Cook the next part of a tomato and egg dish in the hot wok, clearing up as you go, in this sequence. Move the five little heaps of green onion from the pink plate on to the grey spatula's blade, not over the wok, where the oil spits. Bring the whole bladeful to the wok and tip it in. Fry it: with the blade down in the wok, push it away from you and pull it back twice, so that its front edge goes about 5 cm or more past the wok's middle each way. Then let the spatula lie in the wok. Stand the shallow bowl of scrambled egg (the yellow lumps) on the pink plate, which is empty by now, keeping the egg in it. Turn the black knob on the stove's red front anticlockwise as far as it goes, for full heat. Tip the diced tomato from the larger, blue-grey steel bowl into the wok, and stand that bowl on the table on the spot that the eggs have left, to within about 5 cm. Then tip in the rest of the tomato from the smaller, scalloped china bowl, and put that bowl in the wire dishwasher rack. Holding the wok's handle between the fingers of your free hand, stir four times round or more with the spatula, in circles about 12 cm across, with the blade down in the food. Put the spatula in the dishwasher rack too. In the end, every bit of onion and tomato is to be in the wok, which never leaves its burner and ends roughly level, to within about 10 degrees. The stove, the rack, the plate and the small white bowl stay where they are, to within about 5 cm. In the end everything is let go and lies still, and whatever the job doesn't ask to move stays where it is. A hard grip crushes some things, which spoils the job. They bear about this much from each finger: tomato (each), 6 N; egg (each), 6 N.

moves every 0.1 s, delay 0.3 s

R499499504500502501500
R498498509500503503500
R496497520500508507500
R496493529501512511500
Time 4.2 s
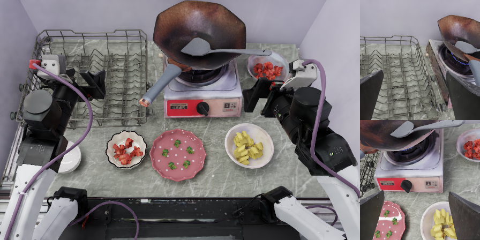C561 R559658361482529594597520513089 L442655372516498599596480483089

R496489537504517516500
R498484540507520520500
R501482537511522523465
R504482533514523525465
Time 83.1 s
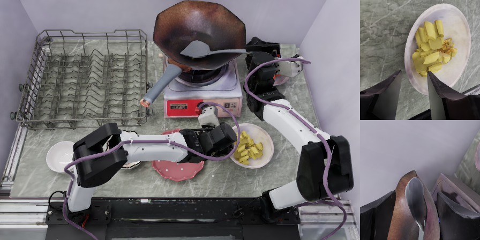C561 R570673416540510591538589474057 L548723349545568558582443504037

R498504456495499493500 L504510517503498501500
R504511463492497488500 L503504513503499500500
R510518471488494482500 L502499508503500500500
R512523477485490477500 L500497505
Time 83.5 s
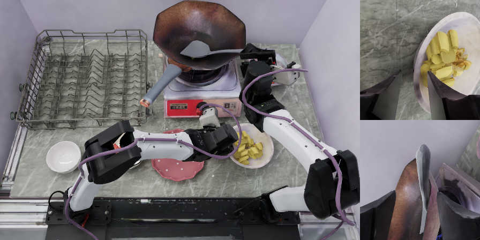C561 R563670405536508593539589477057 L549731354541570558584446507037

R512526480484487475500 L499498504502500502500
R513527481483485473500 L499499503502501502500
R510528481483483473500 L498500502502501503500
R508527481483482473500 L497501502502501503500
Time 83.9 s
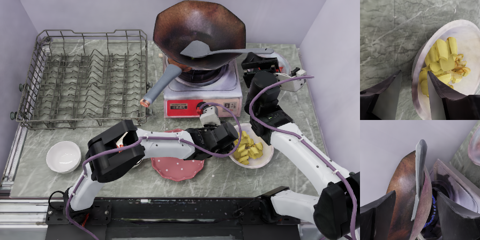C561 R565670397532509594550583475057 L550731356541569559583444507037

R507528481483482473500 L496501501502500503500
R507529480483482473500 L497501502
R507529480483481473500 L497501501
R507529480483482474500 L497501501
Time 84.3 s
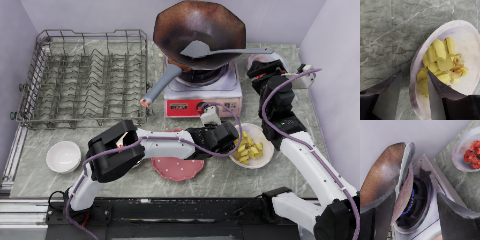C561 R570673393522514597569568474057 L550731356542569559583444506037

R504526484486485479500 L497501500
R502523485488487482500 L498502500
R502518487490488485500 L499501499
R504514487491490486500
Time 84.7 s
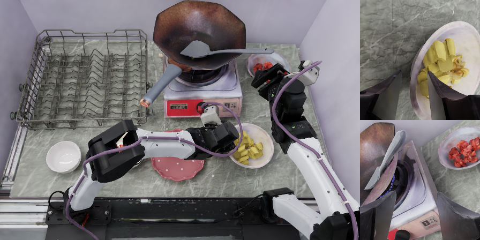C561 R573677388512522597585548478057 L550731356541569560583445506037

R505511488493491487500
R504508489494491487500
R504505490495491488500
R504503491496493489500
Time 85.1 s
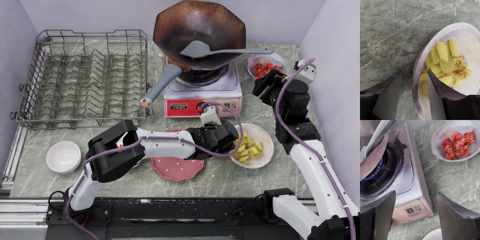C561 R574682385506530595592535483057 L549731357540569561584446506037

R503500494498495492500
R502497496499496495500
R502494497501498496500
R502493498501499497500
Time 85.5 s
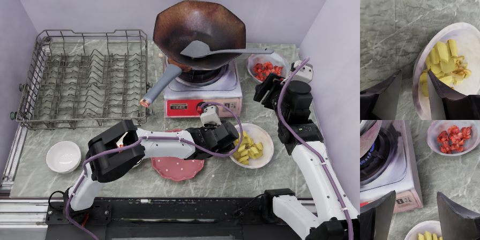C561 R575686383502535594596526488057 L549731357540569561584446506037

R501493499502499498500
R501492499
R501493499
R501494499
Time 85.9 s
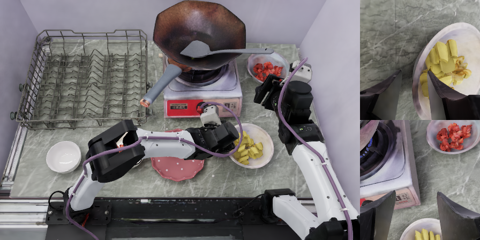C561 R575686382501536593597523489057 L549731357540569561584446506037

R501497500
hold
R501502500
hold
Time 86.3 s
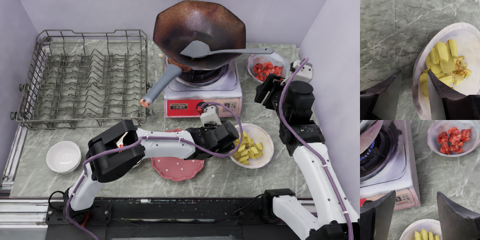C561 R575684382501534594597522491057 L549731357540569561584446506037

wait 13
L500500500500500500463
L500500500500500500463
L500500500500500500476
L498502500499500501490
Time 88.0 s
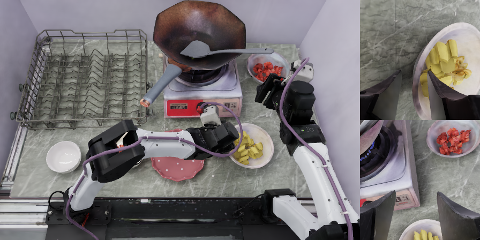C561 R576684382501534594597522491057 L549731357540569561584446506030

L498502500499501501490
L498503499499501501490
L499499498
L499495498
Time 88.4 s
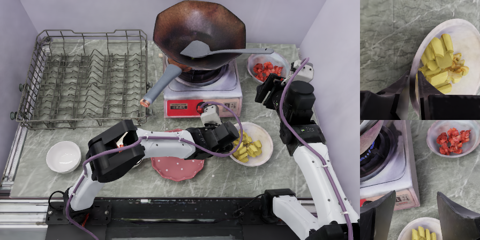C561 R576684382501534594597522491057 L550731357540569561584446506011

L499485498
L499476499
L499470499
L500466499
L502467500501501497490
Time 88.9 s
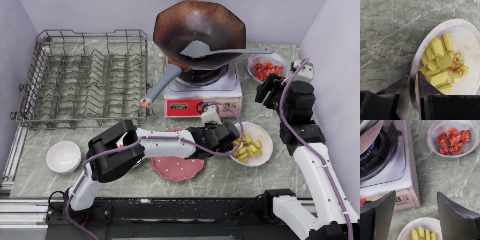C561 R576684382501534594597522491057 L549730357539570560584447506011

L503469500502501495490
L504470501502501494490
L504470501502501494490
L504471501502501494490
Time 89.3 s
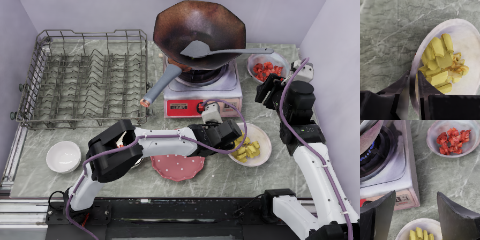C561 R576684382501534594597522491057 L548729356536572559587451507011

L505470501502501494490
L505471501503501493490
L507474503503500493490
L507481503503500494490
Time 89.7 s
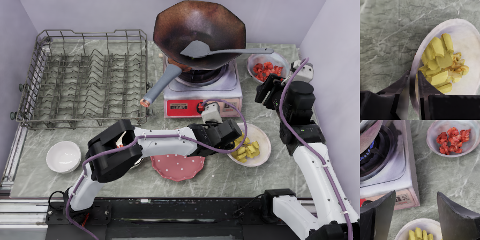C561 R576684382501534594597522491057 L548728356535573558587452507011

L506492503502500496490
L505500502
L504502502
L503503501
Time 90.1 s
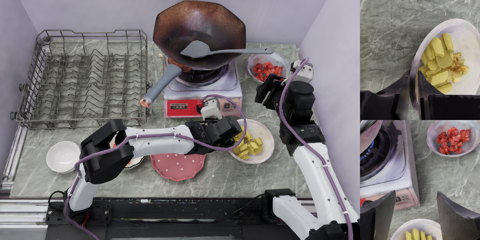C561 R576684382501534594597522491057 L548721356539570560585448506011

L501504501
L500505500
L500506500
L499506500
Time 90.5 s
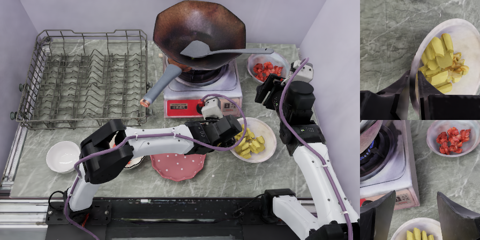C561 R576684382501534594597522491057 L549720356541569560584446506011

L499506500
L499506500
L499506500
L499506500
L499506500
L499505500
L499504499
hold
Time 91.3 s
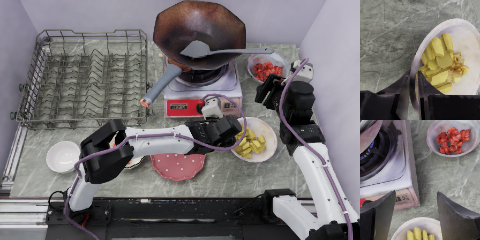C561 R576684382501534594597522491057 L550720356541568560583445505011

hold
hold
L494500498
L490500497500498501490
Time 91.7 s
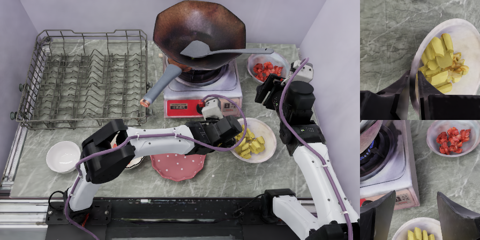C561 R576684382501534594597522491057 L550721356540569560584446506011

L475499492500496501490
L462496487500493501490
L451489485501490500490
L452476486503489496490
L459472488504489495490
L458477486503489495490
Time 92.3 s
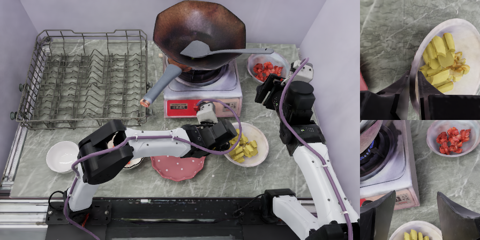C561 R576684382501534594597522491057 L542726354536572560586450508011

L456484487502488497490
L454492487501489499490
L451493488501489500490
L450494488502489500490
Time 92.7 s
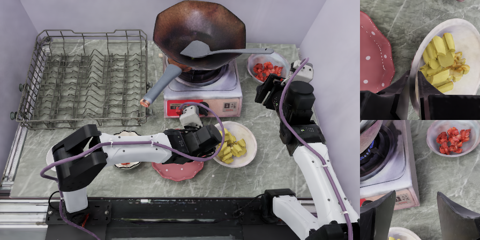C561 R576684382501534594597522491057 L531720350533569564584447513011

L451496489502489500490
L449498490502489501490
L447501492502489501490
L448503493501489502490
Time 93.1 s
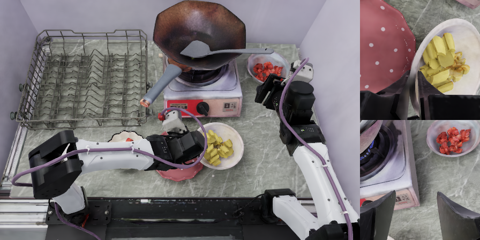C561 R576684382501534594597522491057 L518718346529569567582446519011

L446507495501489502490
L449509499502489502490
L451512500502490503490
L457515502501491503490
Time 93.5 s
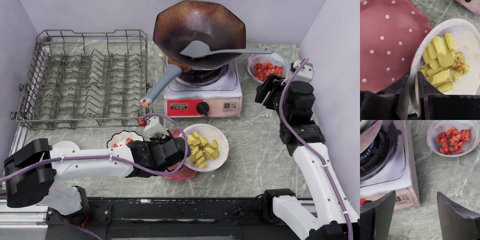C561 R576684382501534594597522491057 L506718343525568569580446524011

L465516504501492503490
L471516504501493502490
L477514504502494501490
L484510504502494500490
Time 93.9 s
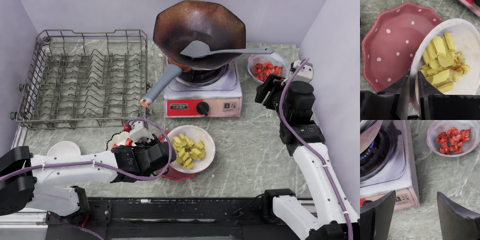C561 R576684382501534594597522491057 L495721341521568570579446528011

L488508504503495499490
L491508505503495499490
L490510504503495500490
L490509504502495500490
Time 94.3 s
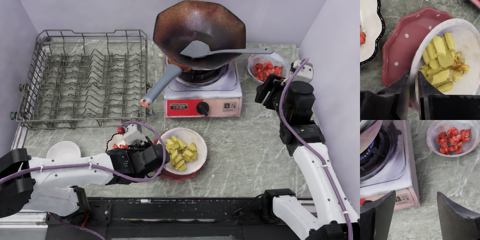C561 R576684382501534594597522491057 L491725341518569570580448530011

L490509504502495501490
L490510504502496501490
L489510503501496502490
L489509503501496502490
